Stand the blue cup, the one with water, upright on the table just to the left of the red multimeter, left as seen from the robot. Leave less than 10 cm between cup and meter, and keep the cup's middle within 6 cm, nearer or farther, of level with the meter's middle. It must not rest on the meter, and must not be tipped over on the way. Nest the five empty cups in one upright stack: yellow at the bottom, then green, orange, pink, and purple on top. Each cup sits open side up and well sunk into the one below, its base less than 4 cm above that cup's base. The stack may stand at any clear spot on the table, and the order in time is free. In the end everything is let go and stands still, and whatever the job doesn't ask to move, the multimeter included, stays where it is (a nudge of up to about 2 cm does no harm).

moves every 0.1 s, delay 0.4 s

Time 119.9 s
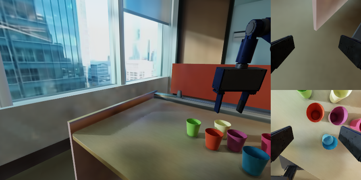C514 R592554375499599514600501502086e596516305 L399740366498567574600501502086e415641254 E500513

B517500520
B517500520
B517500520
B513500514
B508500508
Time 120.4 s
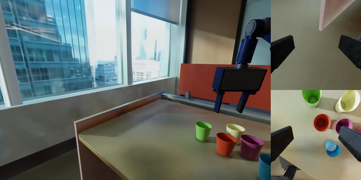C514 R596554382499599514600501502086e600516312 L403740374498567574600501501086e418641263 E500513

hold
hold
hold
E237573
E237573
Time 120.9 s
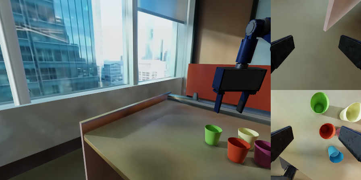C514 R596553376499599514600501501086e600515306 L404738368499567574600501501086e418639257 E495516

E283527
E353502
E424501
E481501
hold
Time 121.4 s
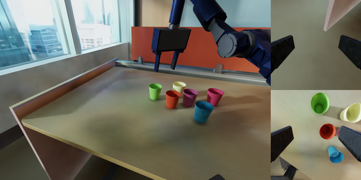C528 R535548401494599512592501540086e566510339 L361734319470567568592501540086e418635223 E471528

hold
R500500502e501499500
R498501506501501501500e502497499
R496503510502502502500e504494498
R494505514502503503500e506491497
R493506517503503504500e508490497
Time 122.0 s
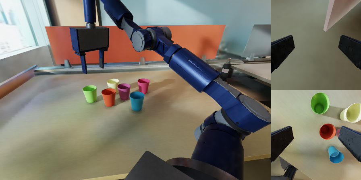C528 R452551396488599507560501580086e510512356 L340736239441567544561501580086e437637183 E447528

R493508520504504505500e510488496
R493510520503504505500e511488496
R494512520504503505500e511488496
R495514520505503505500e513484492
R495516517505503506500e514484492
